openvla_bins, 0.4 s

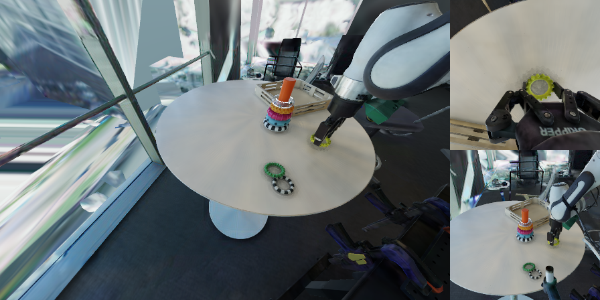R 359 -38 520, 1 70 71, -81 42 -40, 65. Camera 371, 1 -69 -72

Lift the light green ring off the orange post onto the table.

128 132 132 128 128 128 138
